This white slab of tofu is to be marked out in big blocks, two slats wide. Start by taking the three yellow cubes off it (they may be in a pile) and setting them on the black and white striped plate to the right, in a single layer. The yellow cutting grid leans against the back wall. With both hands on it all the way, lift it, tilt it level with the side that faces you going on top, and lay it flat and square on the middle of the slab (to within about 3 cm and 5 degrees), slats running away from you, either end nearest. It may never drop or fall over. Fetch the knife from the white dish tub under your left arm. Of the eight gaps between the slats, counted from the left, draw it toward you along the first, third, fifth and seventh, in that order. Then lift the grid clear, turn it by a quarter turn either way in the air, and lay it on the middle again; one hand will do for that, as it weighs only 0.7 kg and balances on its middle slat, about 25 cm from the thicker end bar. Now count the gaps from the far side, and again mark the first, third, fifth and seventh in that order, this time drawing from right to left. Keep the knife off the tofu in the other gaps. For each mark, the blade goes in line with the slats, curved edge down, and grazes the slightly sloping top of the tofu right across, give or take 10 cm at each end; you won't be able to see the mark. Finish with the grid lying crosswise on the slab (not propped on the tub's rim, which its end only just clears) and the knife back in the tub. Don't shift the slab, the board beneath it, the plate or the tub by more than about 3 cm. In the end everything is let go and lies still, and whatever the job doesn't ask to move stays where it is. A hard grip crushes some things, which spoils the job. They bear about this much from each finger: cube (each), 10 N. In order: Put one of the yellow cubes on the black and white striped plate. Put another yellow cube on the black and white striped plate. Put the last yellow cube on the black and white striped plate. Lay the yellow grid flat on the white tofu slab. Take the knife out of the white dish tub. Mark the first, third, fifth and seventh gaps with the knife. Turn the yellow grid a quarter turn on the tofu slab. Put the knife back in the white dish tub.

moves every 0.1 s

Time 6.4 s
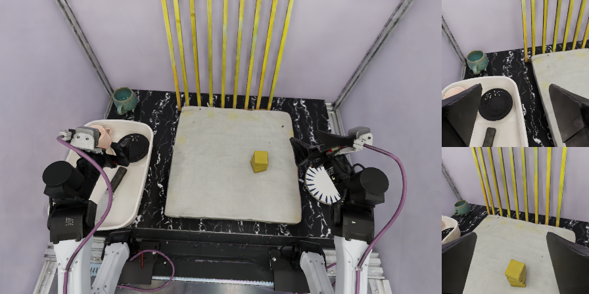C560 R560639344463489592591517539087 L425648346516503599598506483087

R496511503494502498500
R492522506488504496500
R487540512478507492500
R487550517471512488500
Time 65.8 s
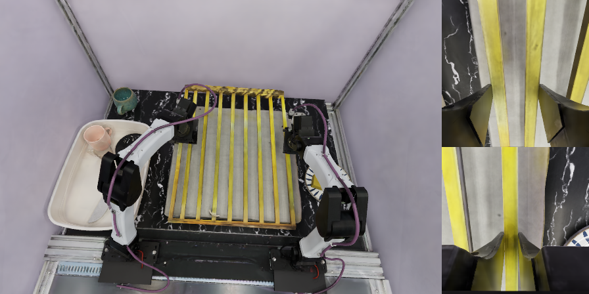C560 R572719378502581559600500497015 L466719383502590543600501494058

R502505494497502500490 L501501497
R502502498
L501498501
L501498501
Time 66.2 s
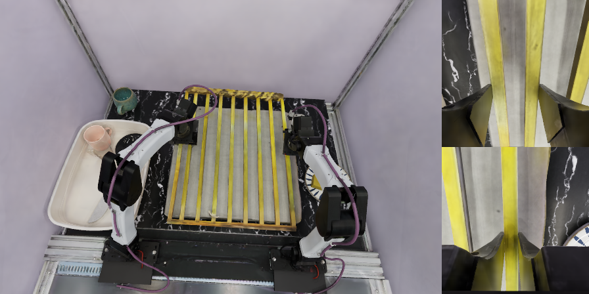C560 R572720376502582557600500496015 L466720382501591541600501494058

L501498501
L501498501
L501498501
R501504499499501499490 L500503501
R500509497 L499508500499500499490
R498513495498502499490 L499512500
R497516495497502500490 L498514501498501499490
R497513498 L498513503
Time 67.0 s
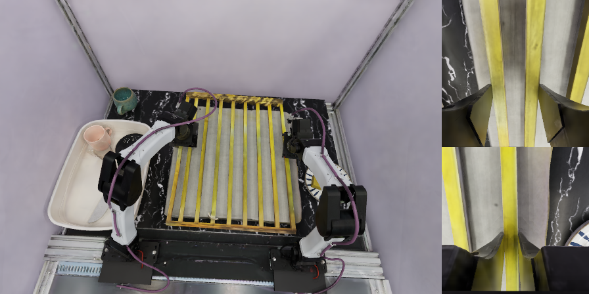C560 R572724374502585553600501494015 L466723380502592538600501494058

R497510500 L498512505
R497506502 L497508505
R497505501 L497506504
R497503500 L497504503
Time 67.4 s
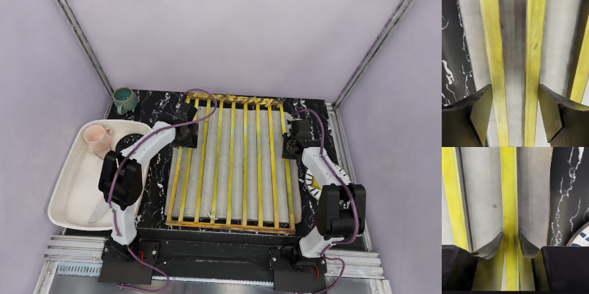C560 R572725374503584554600500494015 L466724381502592539600500494058

R497504500 L497504503
R497503500 L496504503
R497503500 L496504503
R497503500 L497503503
R497503500 L499502501
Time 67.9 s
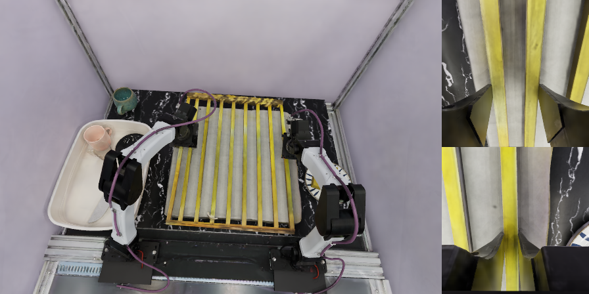C560 R572725374504584554600499494015 L466725381503592539600500493058

R497503500
R497503500
R497503499
R497503499499500500522 L499500499499500500522
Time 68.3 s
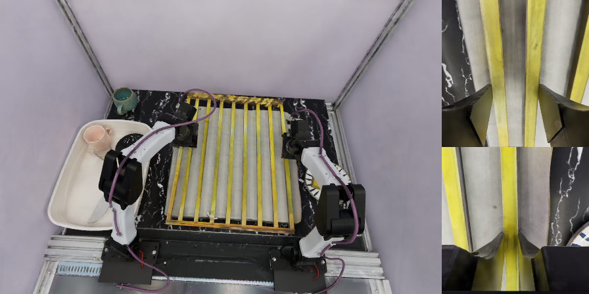C560 R572725374504584554600499493015 L466725381503592539600499493058

R497503500499500500522 L499500500499500500522
R497494499499500500521 L499490499499501501521
R503486497 L498481497
R505469495497501500500 L496463494498500502500
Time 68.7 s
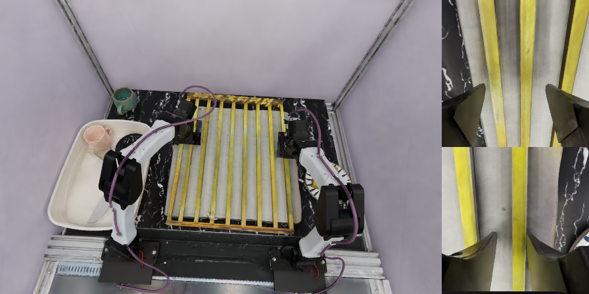C560 R570725375503583555600499495036 L468721384506590542600497493079

R506451495 L492451489496500503500
R497435488504495501505 L470454476493502503488
R489429475508490502505 L448461465491504504488
R479436457513482503510 L426477452489506504481
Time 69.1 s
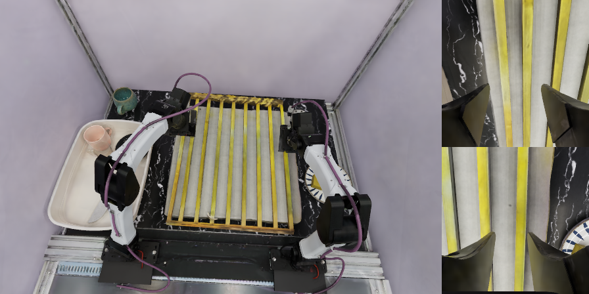C560 R568708374500579562600501499041 L462707384507590544600496492066

R472445450516477503507 L416484447490508504489
R471464449515475502510 L419491443492511503491
R472473458515476502506 L426495443493513502500
R477478471514479501507 L432498441495515502500
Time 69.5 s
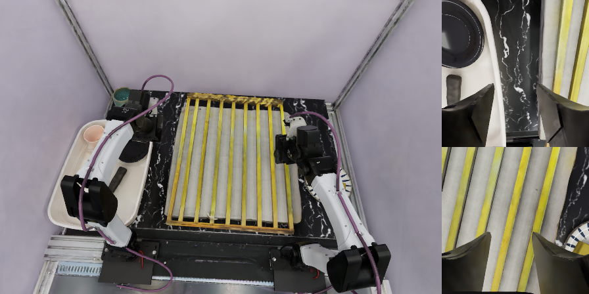C560 R558695360483567572598502521052 L434702373507591542599497490056

R481480478513482501500 L436499440497516501500
R486483485510487501500 L439500437499516501500
R490487489507490500500 L442500437501517501500
R495492494504493500500 L446505436503517501500
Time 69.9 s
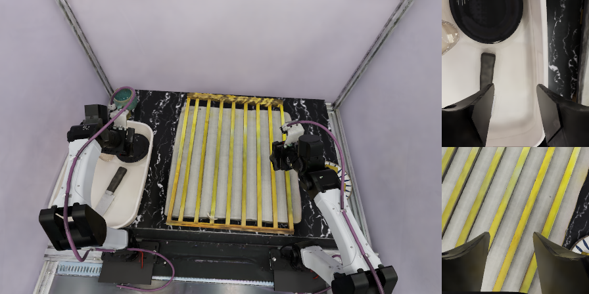C560 R553691355473559576594501533054 L411700358508589545599499484056

R498496497502496499500 L450510435503518501500
R501498498 L463533445502517500500
R502498498 L474551458500516500500
R502498498 L489564475499515498500
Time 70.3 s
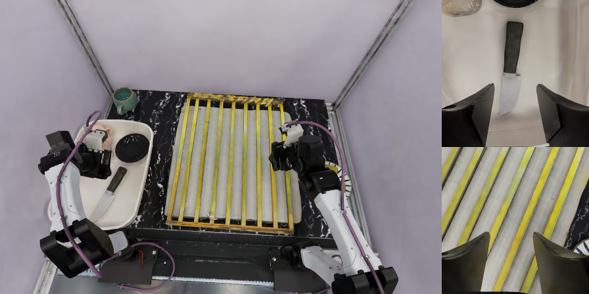C560 R552690355471558576594501535054 L394709342509588547598501478056

R502498498 L495563489500513498500
R502498498 L496550497502509499500
R502499498 L496543500502507499500
R501500498 L497532499501505499500
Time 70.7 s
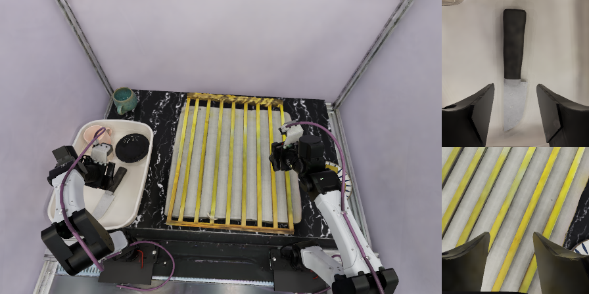C560 R552690355471557576593500536054 L392723341512587547596502472056

R501500499 L500524499500504498500
L503516497499504497500
L506512496499503496500
L508511493498503495500
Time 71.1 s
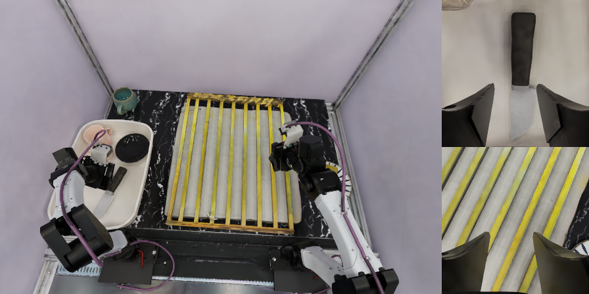C560 R552689355470557576593500536054 L390726342511586550595505470056

L510511492497502495500
L511511491496502495500
L512511490496502495500
L511510491496502495500
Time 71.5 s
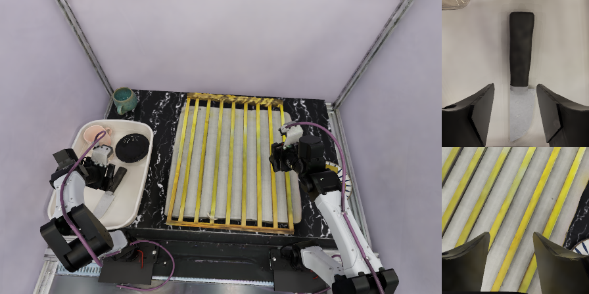C560 R552690354470558576593500536054 L390727342512586549595504470056

L509507493496502496500
L506504495497501497500
L504502496498501498500
L502500497
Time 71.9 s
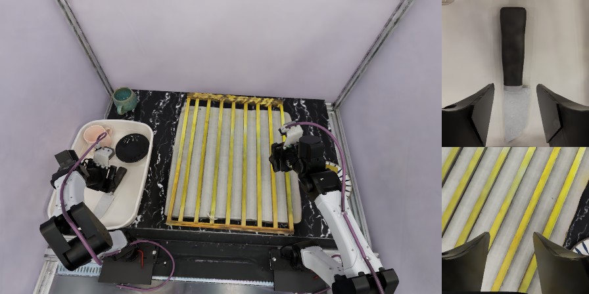C560 R552690354471558576593500536054 L392729341515587547595500468056

hold
hold
hold
hold
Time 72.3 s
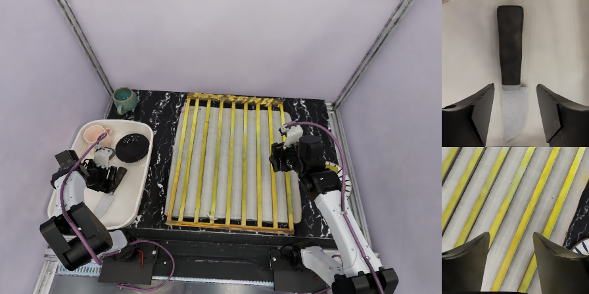C560 R553690355471558576593500536054 L392729340516587546595500468056

R500498501 L499498501
R500498501 L499498501
R500498500
R499498501 L499498501
L499499501
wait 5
L498506501
L498514502
L497522502
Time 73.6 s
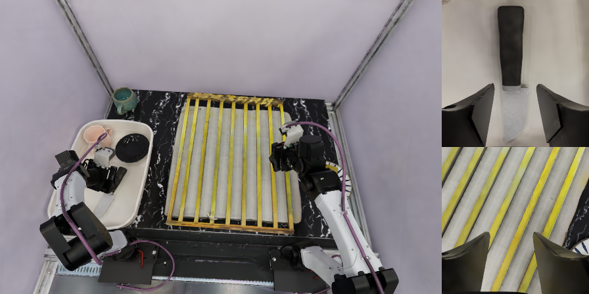C560 R553690355471558576593500536054 L392730340516587547595500468056

L497529502
L496531504501501501500
L495530505
L494525506503501502500
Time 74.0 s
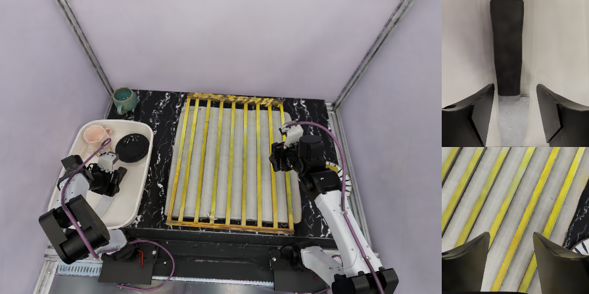C560 R553690355471558576593500536054 L393739340517588545595499468056

L494520507503500502500
L495512506503500502495
L496507505502500502495
L497505503
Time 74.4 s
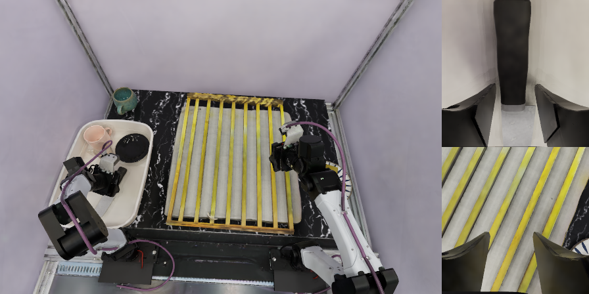C560 R553690355471558576593500536054 L392741341515587547595501468052

L498505502
L499505501500500500460
L500505500500500500460
L500505500500500500460
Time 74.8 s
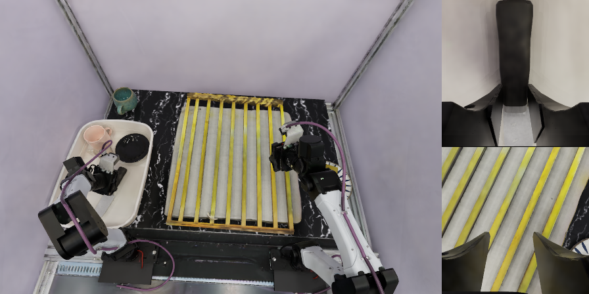C560 R553690355471558576593500536054 L391741341515587548595501468032

L500504499500500500469
L500504500500500500469
L500504499500500500469
L502493501
L504482503
L506465505
L507447506
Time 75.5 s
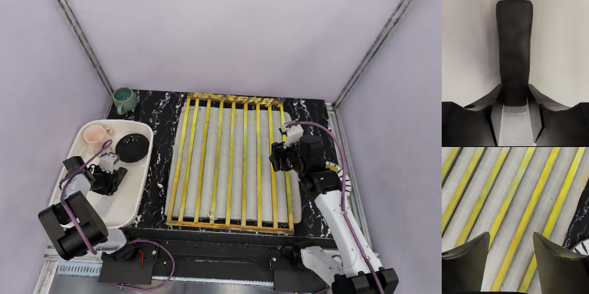C560 R553690355471558576593500536054 L392739341516587547594500467032

L508432510
L509428509
L512433503
L514437499496498498490
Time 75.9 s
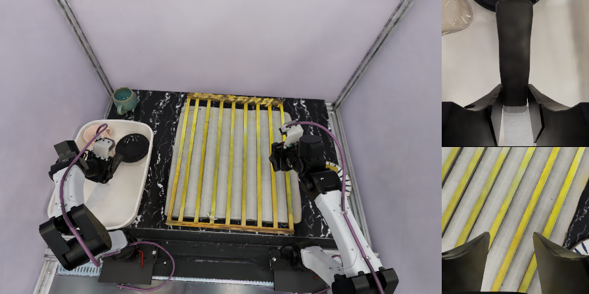C560 R553690355471558576593500536054 L393719347515585550594504465032

L517437499497499498490
L519435501499501499490
R493499502502494499500 L529438510507509500490
R486498504503489498500 L538442518513516500490
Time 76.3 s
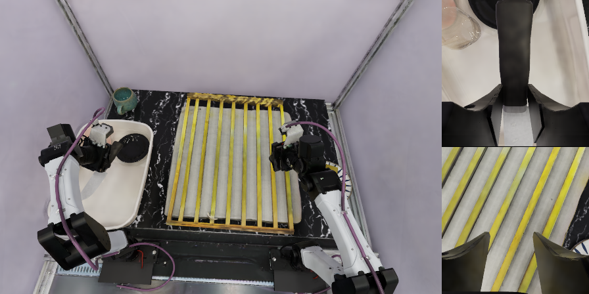C560 R553690355471558576593500536054 L397703351517584552592505462032

R473495508507479495505 L546451524519523500490
R462492510510471493505 L550454530525527501490
R452487512515464492505 L551458533530530502490
R449484512518461492500 L551459536534532502490
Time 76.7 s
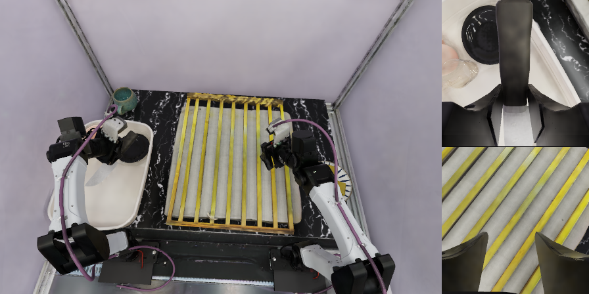C560 R542690359456556570582493557059 L412693358533573560580513441032

R448483511520460493500 L552465535535533502490
R447483510522459493500 L553469534535533502490
R446482509523459495500 L555472532537533503490
R445482508524459495500 L556473530538534502490
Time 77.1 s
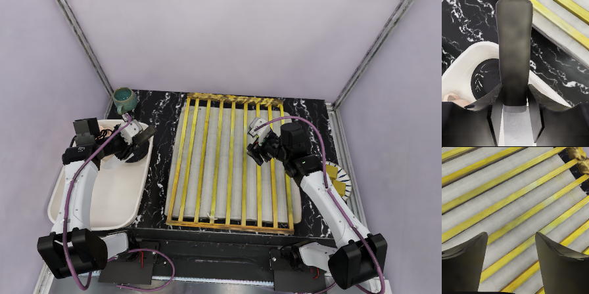C560 R528688363435549559556478580060 L428692365552558563559529425032

R445482506526459497500 L556474526540534502490
R446483504527460498500 L556474524541534502490
R446484501528460500500 L556478520542533501490
R446483499529461501500 L556480516541532501490
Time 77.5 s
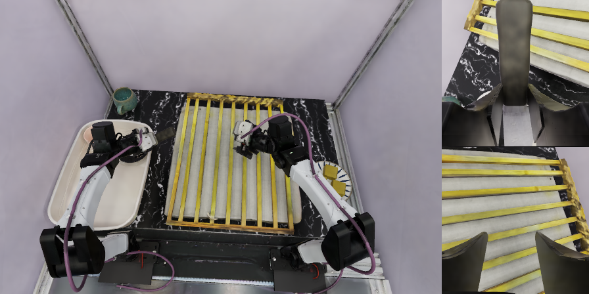C560 R515686367420542544528461588060 L441693369569542559538548421032

R446483497530461503500 L549482514538528500490
R447483496530462504500 L542484512534525500490
R445485494529463505500 L531481510528519500490
R443486493528465506500 L523480507524515500490
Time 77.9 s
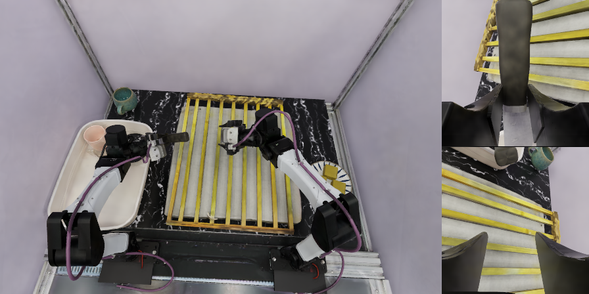C560 R497683369407531521497438578060 L454695372584526548520567429032

R445491491523472506500 L515479504518510500490
R450495490517479505500 L511482502513506500490
R463498491511487503500 L508485501509504500490
R473497493507492502500 L507488500507503500490
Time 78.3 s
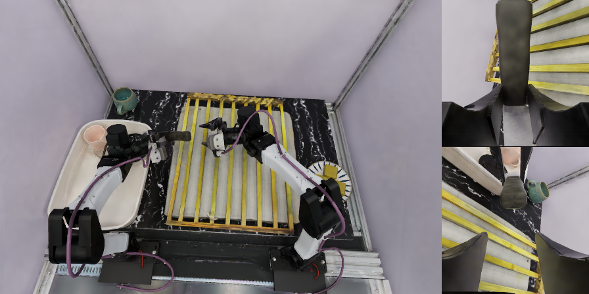C560 R482683368404525507486426566060 L456692373586521546517574435032

R486497495504495501500 L505490500505503500490
R494497497502497501500 L505491500505502499490
R498499498 L504492500504502499490
R498501497 L503493500503501500490
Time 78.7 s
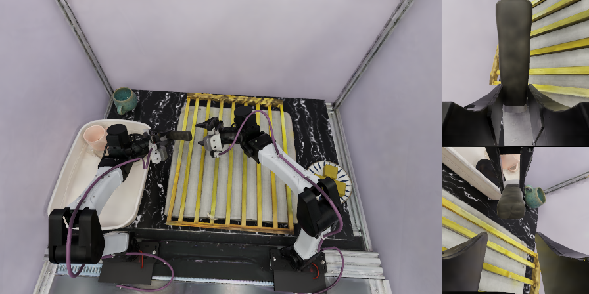C560 R480681368403524506486424564060 L458691373587519545516576437032

R499502497 L501496500
R499502497 L500498500
R499502497 L500498500
R499502497 L499498500
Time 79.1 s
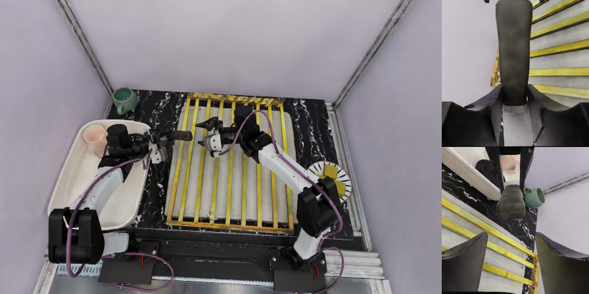C560 R480681368403524506485424563060 L458691373587519545515576437032

R499502497 L500498500
R500502497 L499498500
R500502498 L499498500
R500502498 L499498500
